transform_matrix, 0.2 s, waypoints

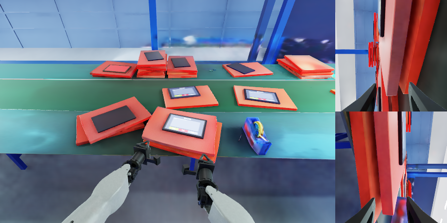R 657 -115 58, 98 -11 -18, 17 -10 98, 39. L 749 170 53, 93 -33 -18, -19 0 -98, 39. Base. Camera 154 57 750, 79 1 -62, 0 -100 -1
right matrix: 0.126 0.171 0.977 0.657 0.989 -0.099 -0.111 -0.115 0.078 0.980 -0.181 0.058; gripper: 0.039
left matrix: -0.323 -0.189 0.927 0.749 -0.944 0.000 -0.329 0.170 0.062 -0.982 -0.178 0.053; gripper: 0.039
base: 0.000 0.000 0.000

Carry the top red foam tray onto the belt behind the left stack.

right matrix: 0.106 0.154 0.982 0.664 0.994 -0.030 -0.102 -0.109 0.013 0.988 -0.157 0.060; gripper: 0.038
left matrix: -0.362 -0.158 0.919 0.762 -0.932 0.068 -0.356 0.169 -0.007 -0.985 -0.172 0.055; gripper: 0.038
